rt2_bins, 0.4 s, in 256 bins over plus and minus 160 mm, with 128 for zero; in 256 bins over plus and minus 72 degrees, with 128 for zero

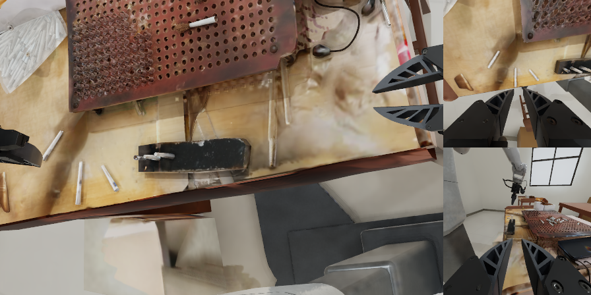R 225 -146 141, 12 97 -21, 99 -12 -1, 17. L 257 381 119, -23 4 -97, -18 -98 1, 27. Camera 110 -236 709, 16 45 -88, -13 -88 -47

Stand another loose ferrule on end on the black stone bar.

0 128 128 128 128 128 128 204 121 136 76 129 128 128 179
